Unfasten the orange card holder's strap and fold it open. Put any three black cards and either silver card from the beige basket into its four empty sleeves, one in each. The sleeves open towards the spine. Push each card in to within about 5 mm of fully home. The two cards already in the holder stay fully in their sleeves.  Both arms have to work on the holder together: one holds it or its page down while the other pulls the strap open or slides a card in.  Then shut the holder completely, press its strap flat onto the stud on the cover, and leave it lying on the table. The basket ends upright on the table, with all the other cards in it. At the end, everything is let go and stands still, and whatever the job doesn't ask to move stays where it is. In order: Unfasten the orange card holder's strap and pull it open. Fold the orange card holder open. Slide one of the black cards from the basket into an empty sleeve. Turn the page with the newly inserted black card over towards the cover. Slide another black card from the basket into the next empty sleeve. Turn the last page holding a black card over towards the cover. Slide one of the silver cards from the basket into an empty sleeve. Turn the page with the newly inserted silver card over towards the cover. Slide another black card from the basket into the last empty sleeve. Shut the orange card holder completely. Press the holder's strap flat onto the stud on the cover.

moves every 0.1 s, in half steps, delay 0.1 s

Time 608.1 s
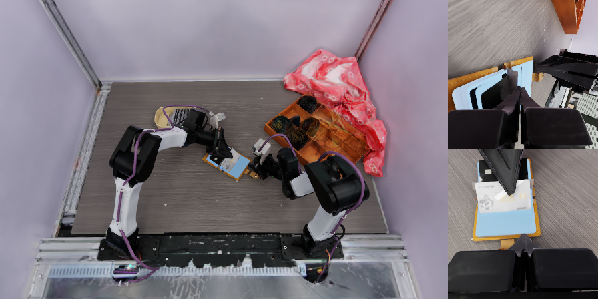C561 R517738366426536556561500580000 L503735372586550500548417473000

R502508496 L476466518518498524500
R502508496 L471468521520498523500
R501506497 L469470525518496520500
R501506497 L471470528517496515500
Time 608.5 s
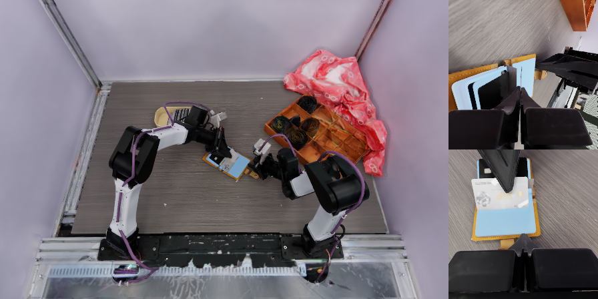C561 R517738366426536557561500580000 L501734372582557500554422469000

R501504497 L480474527515494512500
R501504497 L486478523514494510500
R501504497 L490482521513494508500
R501504497 L491486523514492507500
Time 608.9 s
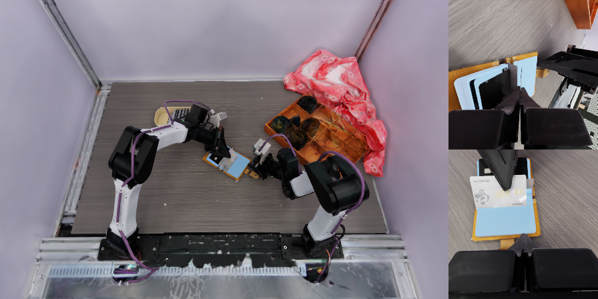C561 R517738366426536557561500580000 L501734372581558500555423468000

R501504497 L489486524514492507500
R501504497 L489486524513492508500
R501504497 L489486524513492508500
R502504499 L489486524513492508500
R501504497 L489486524513492508500
R501504497 L489484524514492507500
R501504497 L489486524513492508500
R501504497 L491486523512494507500
R501504497 L493488519509496503500
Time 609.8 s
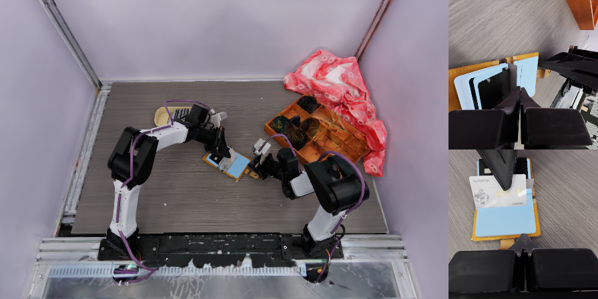C561 R517738366426536557561500580000 L501734372579562502559426467001

R501504497 L496490517507498500500
R501504497 L499490513505498497500
R501504497 L499492510
R501504497 L499492510
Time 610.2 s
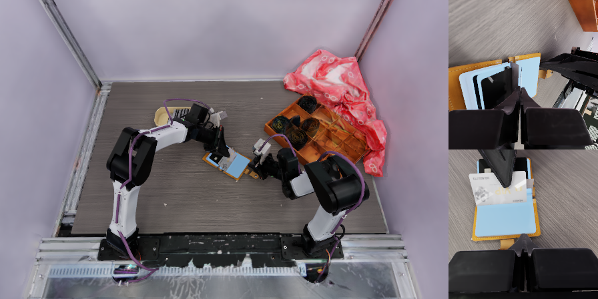C561 R517738366426536557561500580000 L500734373578563504560428466001

R501504497 L501492509
R501504497 L501492509
R501504497 L503492508
R501504497 L503492505
R502504499 L505492504
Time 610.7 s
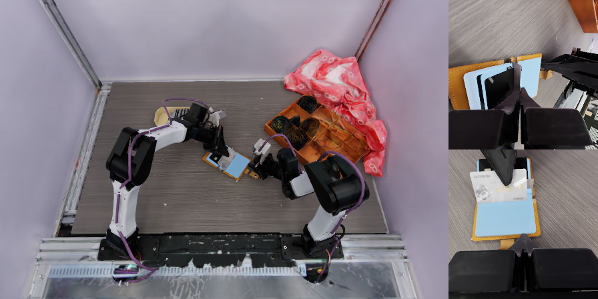C561 R517738366426536557561500580000 L499734373578563505561428466000

R501504497 L506494501
R501504497 L507494500
R501504497 L507494500
R501504497 L506494498
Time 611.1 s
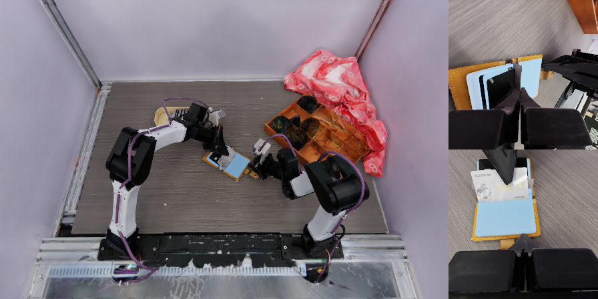C561 R517738366426536557561500580000 L499734374578563506561428466000

R501504497 L506494498
R501504497 L506494498
R501504497 L506494498
R502504499 L505494497
R501504497 L505496497
R501504497 L505496497
R501504497 L505496497
R501504497 L505496497
R501504497 L504498495
R501504497 L504498495
R501504497 L504498495
R501504497 L504498495
R501504497 L502498496
R501504497 L502498496
R501504497 L502498496
R501504497 L502498496
R501504497
R501504497
R501504497 L501502497497504499500
R501504497 L503506498496506500500
R501504497 L503508498496506500500
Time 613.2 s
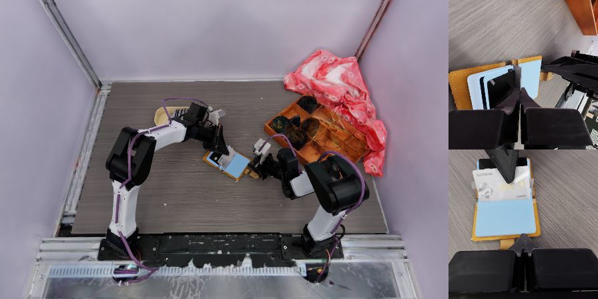C561 R517738366426536557561500580000 L500733375578562506560428465001

R501504497 L502512496497506502500
R501504497 L498516494495506503500
R501504497 L497516492495504503500
R501504497 L498514494494504502500
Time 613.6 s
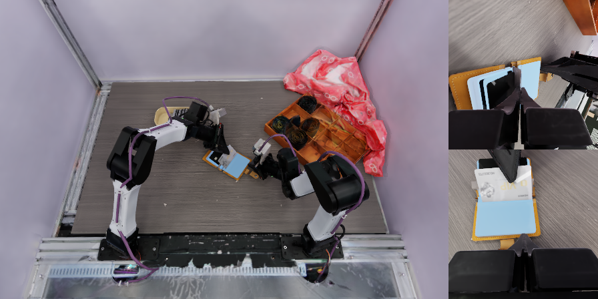C561 R517738366426536557561500580000 L500733375578562506560428465000

R501504497 L498512494494504502500
R501504497 L498512494494504502500
R501504497 L500512493497504502500
R501504497 L500510493
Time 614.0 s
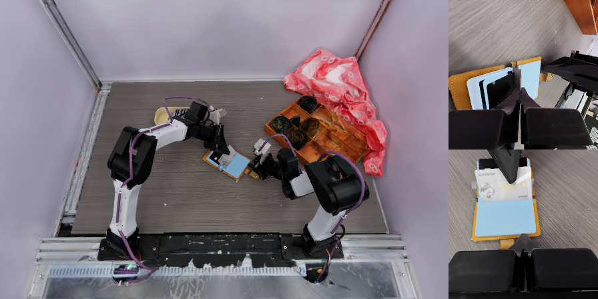C561 R517738366426536557561500579000 L500733375578562504559428465000

R501504497 L497510495
R501504497 L495510496
R501504497 L495510496
R501504497 L495508496
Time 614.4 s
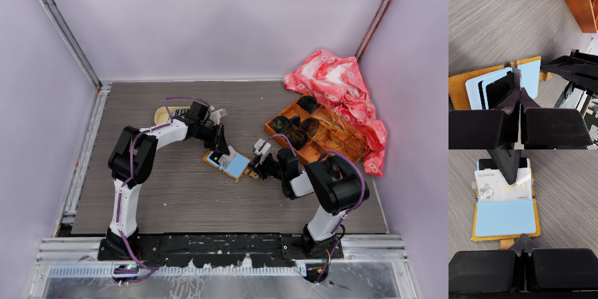C561 R517738366426536557561500580000 L500734375578562503559427465000

R501504497 L496508498
R501504497 L496508498
R501504497 L496508498
R501504497 L496508498
R501504497 L496508498
R501504497 L496508498
R501504497 L496508498
R501504497 L496508498
R501504497 L496508498
R501504497 L496508498
R501504497 L498508497497498502500
R501504497 L498508494
R501504497 L500508493497498499500
R501504497 L502508492
R501504497 L503508491494498499500
R501504497 L505508490493498497500
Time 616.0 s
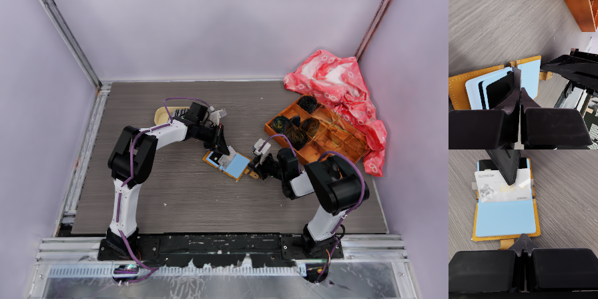C561 R517738366426536557561500580000 L500734375580560503557426464000

R501504497 L505506490493498500500
R501504497 L505508492493498500500
R501504497 L505508492494498502500
R501504497 L505508492494498502500
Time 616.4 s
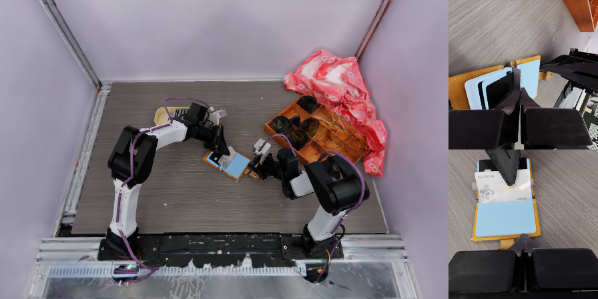C561 R517738366426536557561500580000 L500734374580560503557426465000

R501504497 L503508493494498502500
R501504497 L503508493
R501504497 L503506493
R501504497 L503506493
R501504497 L503506493
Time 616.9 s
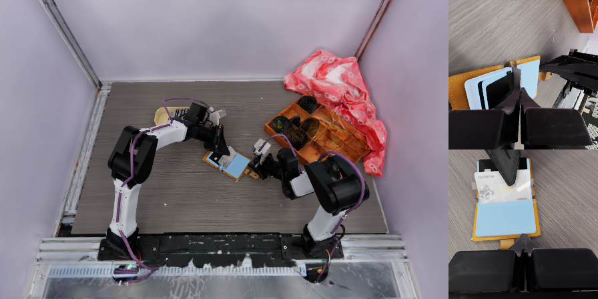C561 R517738366426536557561500579000 L500734374580560503557425466000

R501504497 L503506493
R501504497 L501506494
R501504497 L501506494
R501504497 L501506494
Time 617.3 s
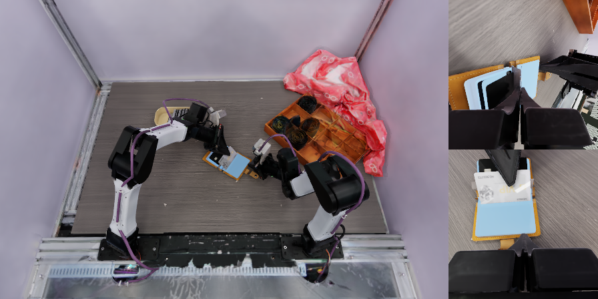C561 R517738366426536557561500579000 L501734374580560503557425467000

R501504497 L501506494
R501504497 L500506496
R501504497 L500506496
R501504497 L500506496
R501504497 L500506496
R501504497 L500506496
R501504497 L500506496
R501504497 L500506496
R501504497 L500506496499502498500
R501504497 L501508494498502497500
R501504497 L501508494496502493500
R501504497 L500508496495500492500
R501504497 L501508497492500488500
R501504497 L498508501492500488500
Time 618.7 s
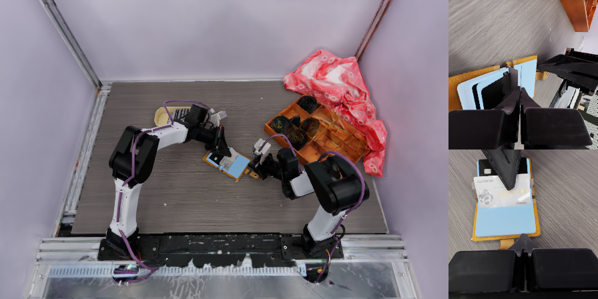C561 R517738366426536557561500579000 L502734373583556500553421469000

R501504497 L496506505495500492500
R501504497 L493506507
R501504497 L491504508
R501504497 L489504509
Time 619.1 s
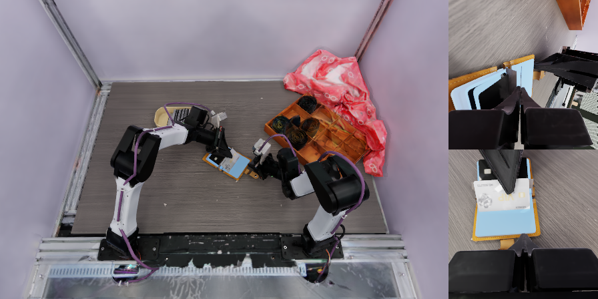C561 R517738366426536557561500579000 L503735372585552498549418470000

R501504497 L489504509
R501504497 L489504509
R501504497 L489504509
R501504497 L491502508
R501504497 L493502507
R501504497 L494502506
R501504497 L494502506
R501504497 L493502504
R501504497 L493502504
R501504497 L495502503
R501504497 L495502503
R501504497 L496502505
R501504497 L496502505
R501504497 L496502505
R501504497 L495502503
R501504497 L496502505
R501504497 L498502504
R501504497 L498502504
R501504497 L498502504
R501504497 L498502504
R501504497 L498502504
R501504497 L498502504
R501504497 L498502504
R501504497 L498502504
R501504497 L498502504
R501504497 L498494504
R501504497 L499488506503498505500
R501504497 L495480508505500508500
R501504497 L493474512508502512500
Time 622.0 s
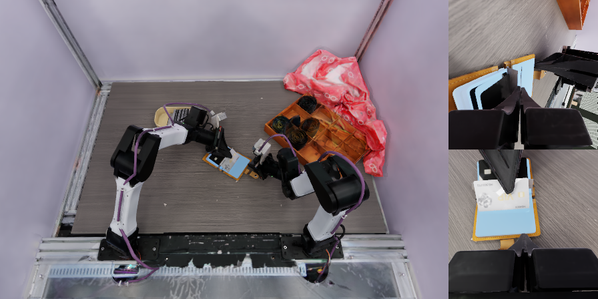C561 R517738366426536557561500579000 L502735372585552497549418470000

R501504497 L490472514509504513500
R501504497 L488472518510504512500
R501504497 L489474517508504509500
R501504497 L495478515509504506500
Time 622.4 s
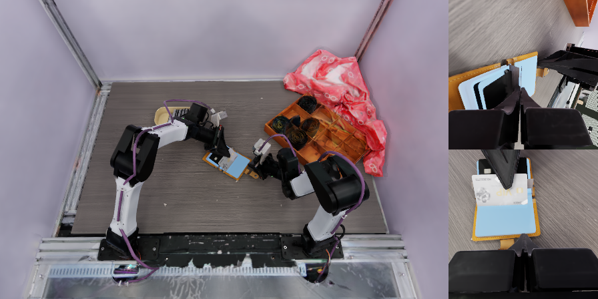C561 R518738366426536557561500579000 L500734373581558496554423467000

R501504497 L501480513508504505500
R501504497 L509484511507504503500
R501504497 L514488507
R501504497 L516488506
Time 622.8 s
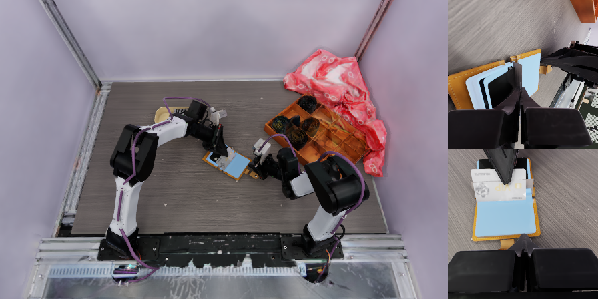C561 R518738366426536557561500579000 L499734373580560495555425464000

R501504497 L516488506
R501504497 L516488506
R501504497 L516488506
R501504497 L516488506
R501504497 L514488507
R501504497 L511488510
